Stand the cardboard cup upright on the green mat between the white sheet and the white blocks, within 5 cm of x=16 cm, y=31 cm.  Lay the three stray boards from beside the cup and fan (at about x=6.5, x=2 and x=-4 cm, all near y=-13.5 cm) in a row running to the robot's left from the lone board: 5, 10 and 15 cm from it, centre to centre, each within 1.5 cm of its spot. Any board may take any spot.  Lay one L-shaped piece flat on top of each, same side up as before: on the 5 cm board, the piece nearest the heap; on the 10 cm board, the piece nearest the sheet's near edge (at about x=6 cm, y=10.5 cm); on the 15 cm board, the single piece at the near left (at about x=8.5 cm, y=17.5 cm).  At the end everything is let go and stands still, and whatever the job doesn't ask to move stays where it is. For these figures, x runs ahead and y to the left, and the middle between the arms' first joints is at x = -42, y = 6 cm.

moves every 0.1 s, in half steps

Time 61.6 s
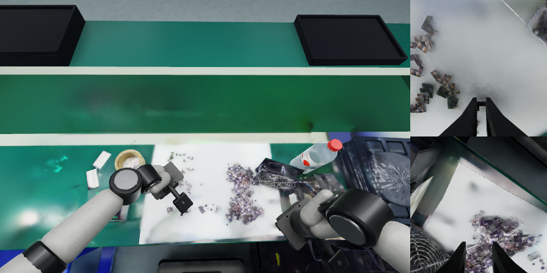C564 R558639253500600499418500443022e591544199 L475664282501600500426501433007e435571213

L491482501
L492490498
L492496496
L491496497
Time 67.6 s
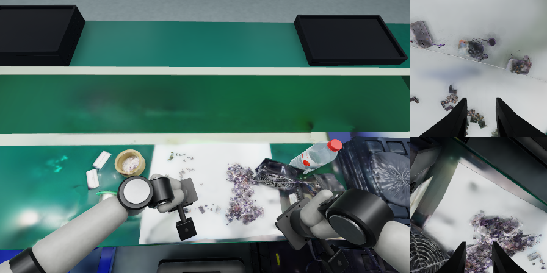C564 R558639253500600499418500443022e591544199 L486656271499600500405499470024e434565213

L534494528501534497500
L532504522501526497500
L526512514499518498500
L517510508499510498500
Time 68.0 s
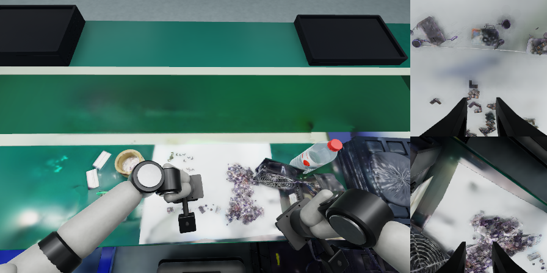C564 R558639253500600499418500443022e591544199 L490657275499600499401499486024e441567216

L512508507
L506508505
L504510502
L504510502
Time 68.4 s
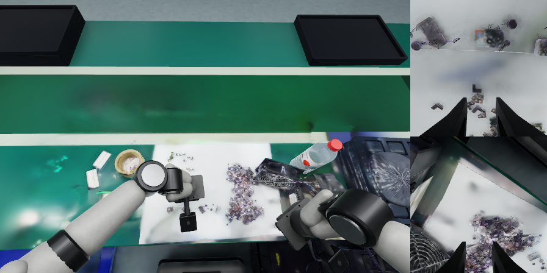C564 R558639253500600499418500443022e591544199 L491660275499600499401499487024e443569217

L505508504
L505508504
L505506504
L504502502
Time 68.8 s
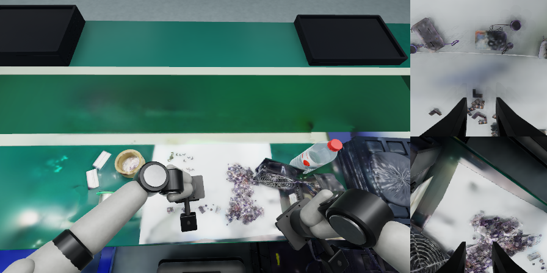C564 R558639253500600499418500443022e591544199 L491662275499600499401499487024e444570217

L504498502
L504496502
L504496502
L502496503
L502498503
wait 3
L503508501500506500500
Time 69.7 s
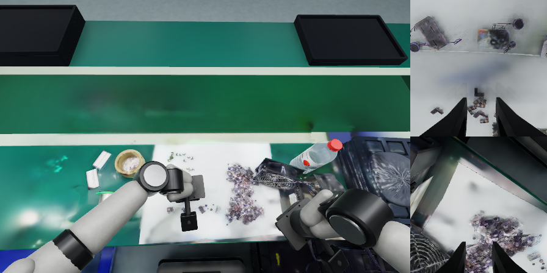C564 R558639253500600499418500443022e591544199 L491662276500600500401500488024e444570217

L504516502500512500500
L503516501500508500500
L503514498
L502512499
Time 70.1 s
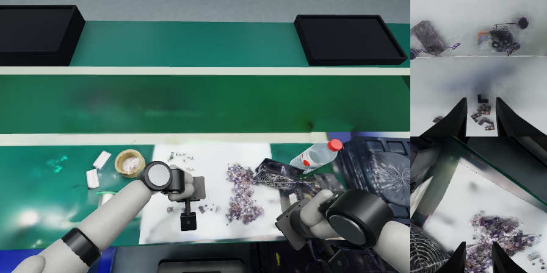C564 R558639253500600499418500443022e591544199 L492664276500600500400500493024e446572218

L498512501
L497510499
L499508498
L498506501
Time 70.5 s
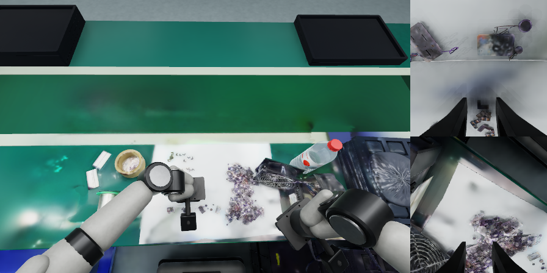C564 R558639253500600499418500443022e591544199 L492666276500600500400500493024e446573218

L498506501
L500504500
L499504498
L499506498
L499506498
L497506499
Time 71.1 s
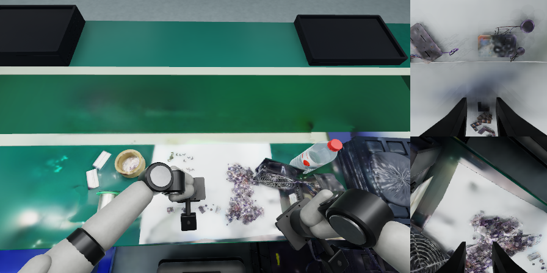C564 R558639253500600499418500443022e591544199 L492667276500600500400500493024e447573218

L496506498
L499506498
L498506497
L498506497
L498504497
L498504497
L498504497
L498506497
L498508497
L498508497500500500495
L498508497500500500495
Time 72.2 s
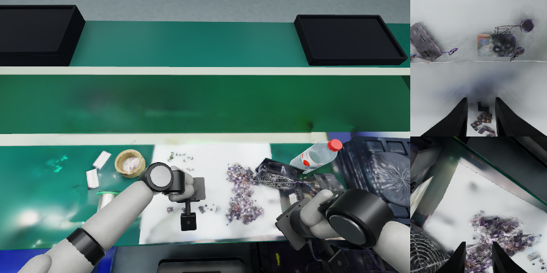C564 R558639253500600499418500443022e591544199 L492666276500600500400500493022e447573218

L498508497500500500492
L499508496498500501492
L499508496498498501492
L496502498499498503495
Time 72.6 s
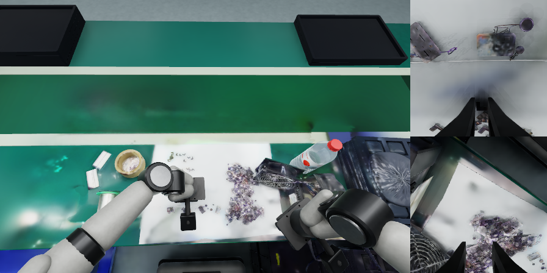C564 R558639253500600499418500443022e591544199 L492667276501600500400501494011e447573218

L497502495
L495502496
L495502496
L497502495
L497498495498500501495
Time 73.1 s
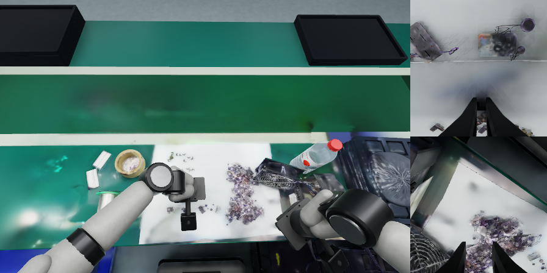C564 R558639253500600499418500443022e591544199 L492666276500600500400500493008e446573218

L497492495500500500495
L493484497501500502495
L492480498501500502506
L492476506
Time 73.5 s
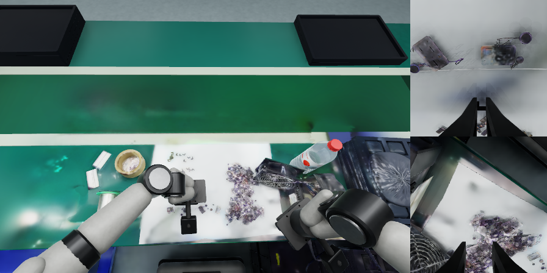C564 R558639253500600499418500443022e591544199 L493665274501600499400501494007e445572217

L492474506
L492482506
L492492506
L492496506
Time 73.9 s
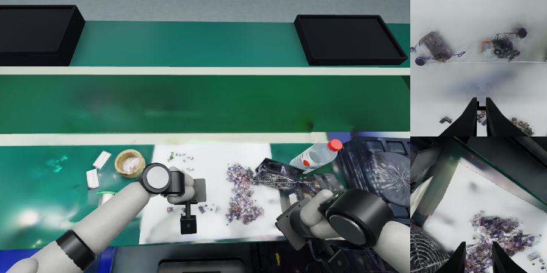C564 R558639253500600499418500443022e591544199 L493662274501600499400501494007e444571217

L492496506
L492496506
L492498506
L493498505
L495498503
L497498502
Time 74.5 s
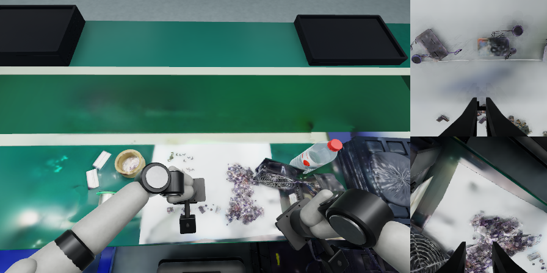C564 R558639253500600499418500443022e591544199 L492662274501600500400501494007e444570217

hold
hold
hold
L499488484
L497478468
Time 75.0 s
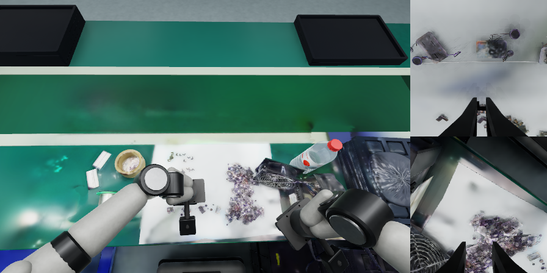C564 R558639253500600499418500443022e591544199 L492661272501600500400501494007e441569216

L495482457
L490494461
L491502462
L493502468
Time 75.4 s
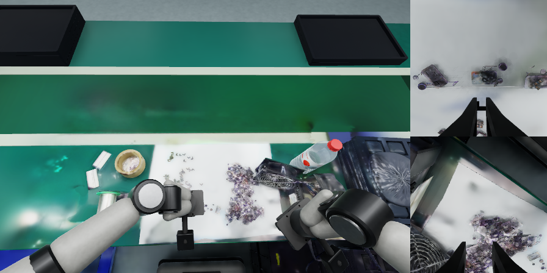C564 R558639253500600499418500443022e591544199 L491659265500600500400500494007e435566214

L498498480
L498506489
L498512494
L501516494
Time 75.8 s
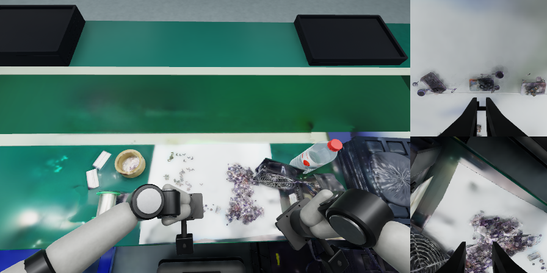C564 R558639253500600499418500443022e591544199 L490660263500600501400500494007e434566213

L503516493
L503518493
L504518495
L507516495
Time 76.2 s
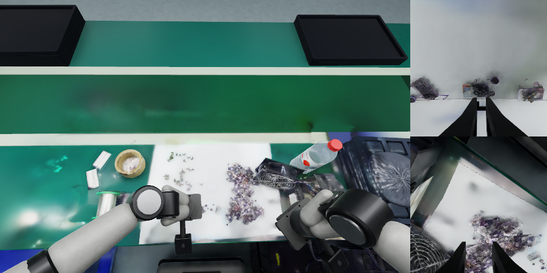C564 R558639253500600499418500443022e591544199 L489662263499600500400499493007e434567213

L510512493
L511508495
L509506496
L509504496
L509504496
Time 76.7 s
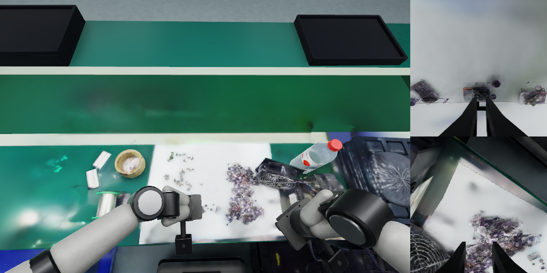C564 R558639253500600499418500443022e591544199 L489663263500600500400500493007e434567213

L509504496
L507504495
L502504499
L502502499
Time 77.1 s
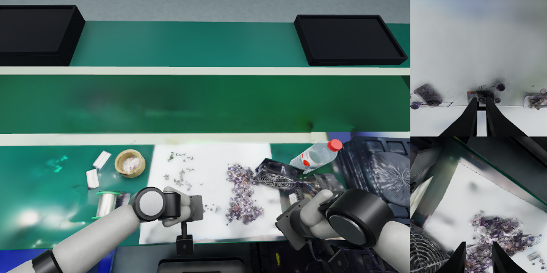C564 R558639253500600499418500443022e591544199 L490663262500600500400500493007e434568213

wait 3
L500504500
L500508500
L500510500
L500508500
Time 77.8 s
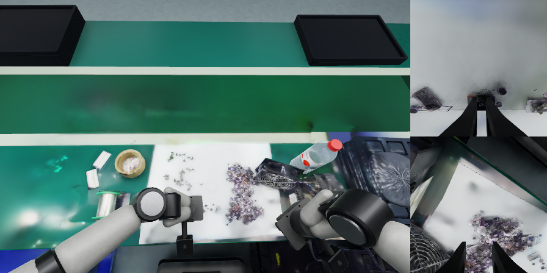C564 R558639253500600499418500443022e591544199 L490665262501600500400501494007e434569213

L500504500
L500502500
L498502501500498500514
L498502501500498500510
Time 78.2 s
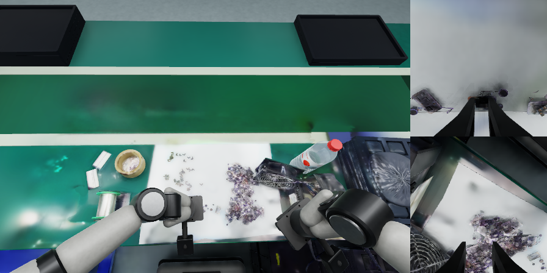C564 R558639253500600499418500443022e591544199 L491665262501600500400501493015e435569213

L498502501498500501505
hold
hold
hold
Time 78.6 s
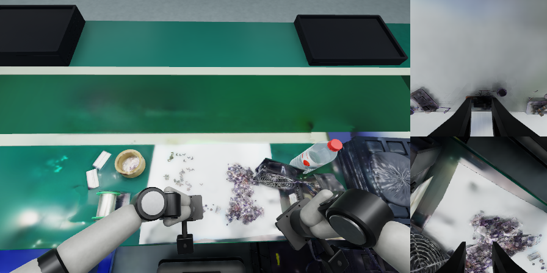C564 R558639253500600499418500443022e591544199 L490665262500600500400500493017e435569213

L503476501
L504454502
L506448515503492501500
L500456529504482502500
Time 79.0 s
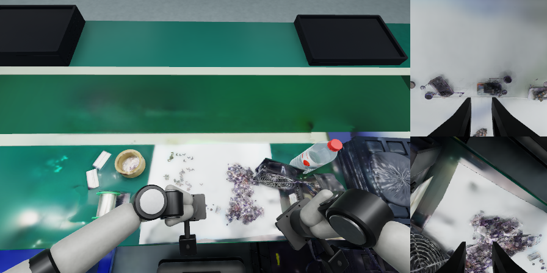C564 R558639253500600499418500443022e591544199 L492659263501600499401501490017e435566213

L505472535501470502508
L512480538501464502508
L518488544501462502500
L522494543500462500500
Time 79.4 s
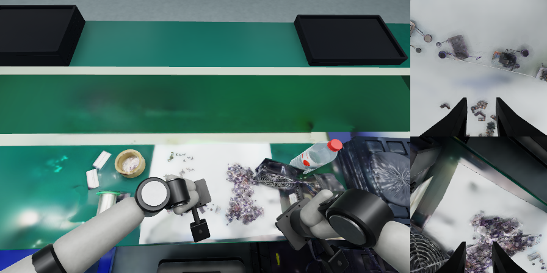C564 R558639253500600499418500443022e591544199 L495655271500600501406501465024e437566214

L524496542498460501500
L523498537498460501500
L526498538500460500500
L523498537499462498500
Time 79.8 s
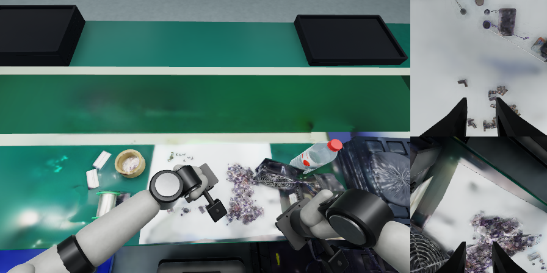C564 R558639253500600499418500443022e591544199 L500655280500600501420501440024e442569217

L515500521497478499500
L511506516498484501500
L510512518498480501500
L507510514498484501500
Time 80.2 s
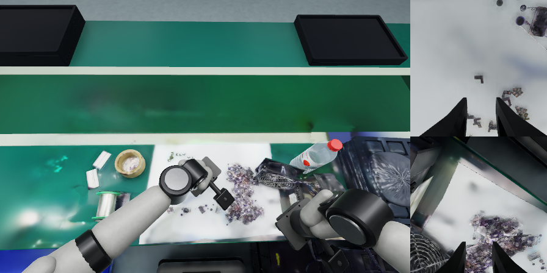C564 R558639253500600499418500443022e591544199 L502656284500600501429501430024e447571218

L505512504498494501500
L501514502
L498514504
L498510504
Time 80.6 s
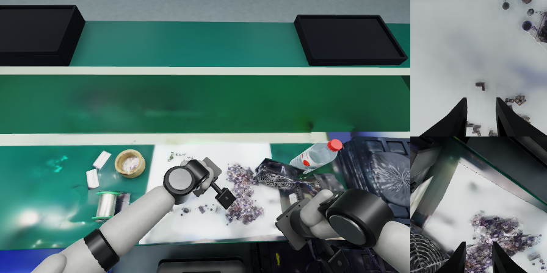C564 R558639253500600499418500443022e591544199 L502659284499600500430499428024e449573218

L499508506
L501510504
L501510504
L502508503
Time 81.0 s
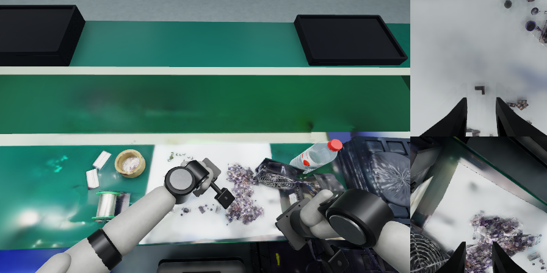C564 R558639253500600499418500443022e591544199 L502661284499600499430499428024e450574219

L502502503
L502498503
L501498504
L501498504
L501498504
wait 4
L498510501
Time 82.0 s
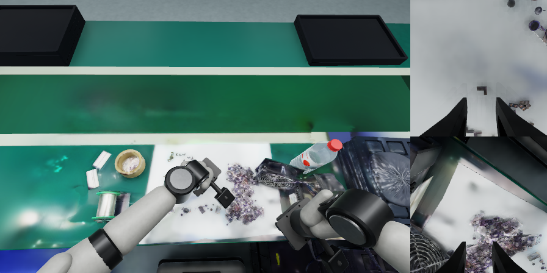C564 R558639253500600499418500443022e591544199 L502661284499600500430500428024e450575219

L498520501
L499524498
L502520496
L503512498
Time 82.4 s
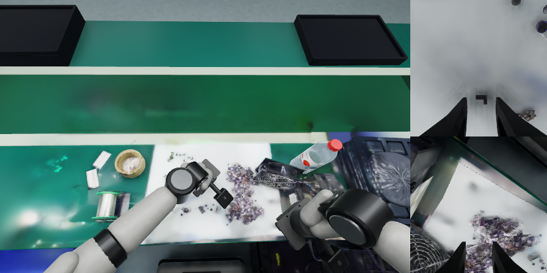C564 R558639253500600499418500443022e591544199 L502665284499600500430499428024e452576219

L502508499
L500506500
L500506500
L502504499
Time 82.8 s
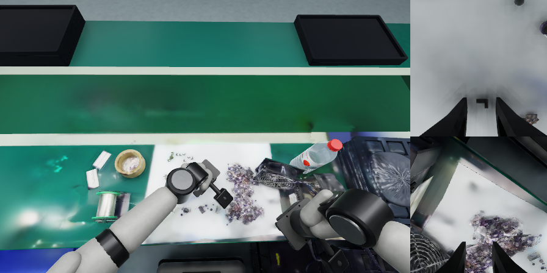C564 R558639253500600499418500443022e591544199 L502666284499600500431500428024e452577219

L501504497
L501504497
L499504498
L499504498500500500495
L501504497499500498495
L498504497500500500492
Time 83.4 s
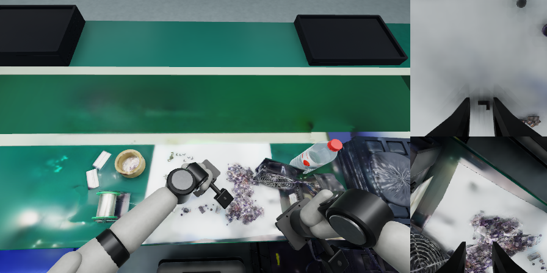C564 R558639253500600499418500443022e591544199 L502666284500600500430500428019e452577219

L498504497500498500492
L498504497500498500493
L498504497500500500495
L498504497
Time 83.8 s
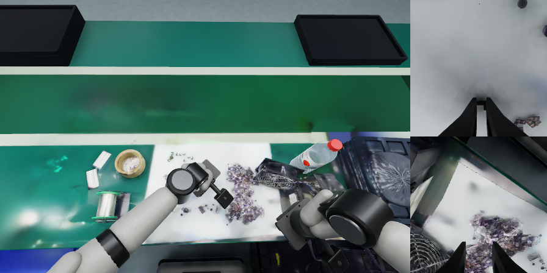C564 R558639253500600499418500443022e591544199 L502666285500600500430501428008e452577218

L498504497
L498504497
L498504497
L498498497498500501495
L498494497498500501495
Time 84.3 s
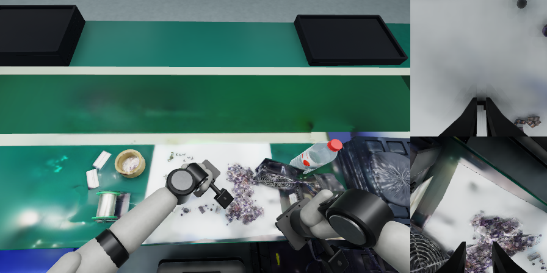C564 R558639253500600499418500443022e591544199 L503666284500600501430501428008e452577218

L497486499498500501495
L497478499500500500506
L496474501
L493472505
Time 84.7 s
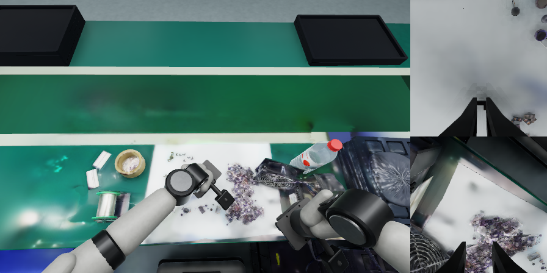C564 R558639253500600499418500443022e591544199 L503664284502600500430501429008e450576218

L492480506
L494490502
L496494501
L496494501
L496494501
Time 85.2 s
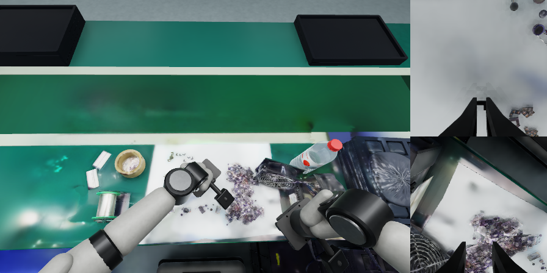C564 R558639253500600499418500443022e591544199 L503663284501600501430501428008e450575218

L496494501
L497494502
L498496501
hold
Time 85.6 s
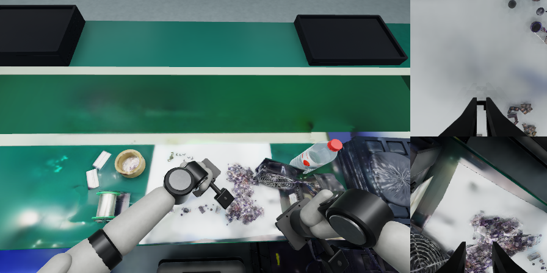C564 R558639253500600499418500443022e591544199 L502662284501600500430501428008e449575218

L500492486
L500484468
L499480450
L496482442
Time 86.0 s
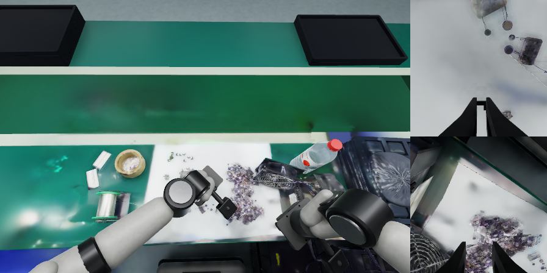C564 R558639253500600499418500443022e591544199 L503660277501600500430501429008e445573217

L494488456
L495498465
L497502468
L502506467
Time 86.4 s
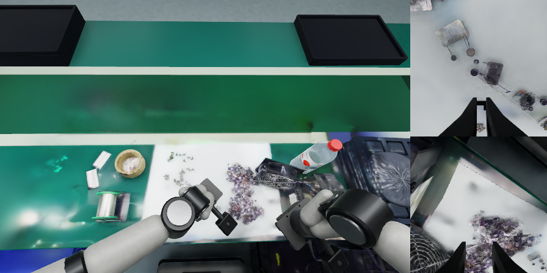C564 R558639253500600499418500443022e591544199 L502659267500600499430499428008e439570215

L503504476
L501502484
L501506494
L501510502
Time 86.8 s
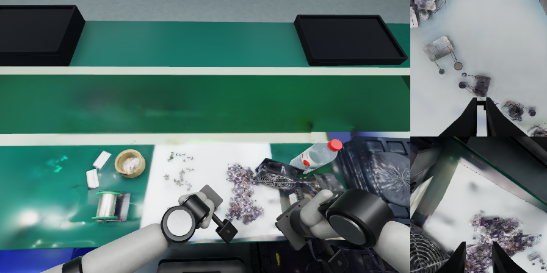C564 R558639253500600499418500443022e591544199 L503660264500600500430500428008e437570214

L502514503
L504516502
L504516499
L509514499
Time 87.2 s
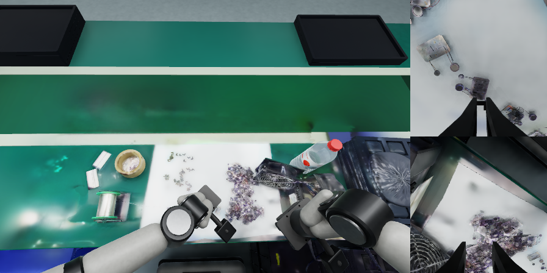C564 R558639253500600499418500443022e591544199 L502662264500600499431499428008e437571214

L508512502
L506510501
L506506501
L507504503
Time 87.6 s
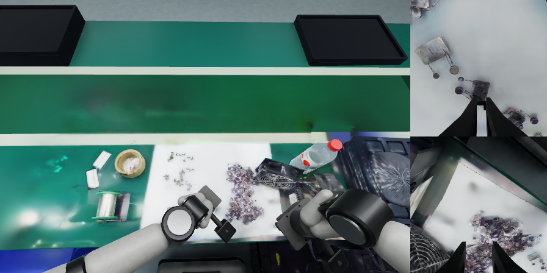C564 R558639253500600499418500443022e591544199 L502663263500600499431499428008e437572214

L507504503
L507504503
L506502501
hold
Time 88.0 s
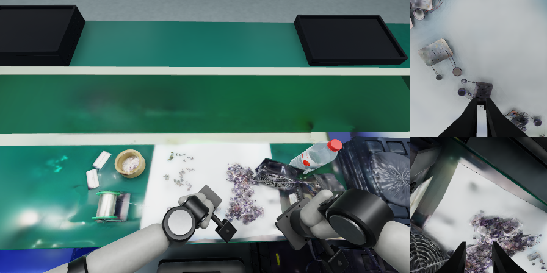C564 R558639253500600499418500443022e591544199 L503663264500600500431500428008e438572214

hold
hold
L500506500
L500512500
L501512497
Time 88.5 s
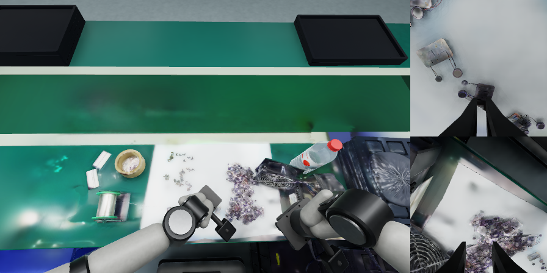C564 R558639253500600499418500443022e591544199 L502664264500600500431501428008e438573214

L501508497
hold
hold
L500500500500500500514
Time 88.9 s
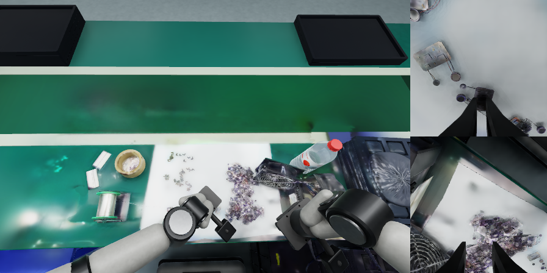C564 R558639253500600499418500443022e591544199 L502665264500600500431500428008e438573214

L502500499500500500510
L502500499500500500505
hold
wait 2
L500480500
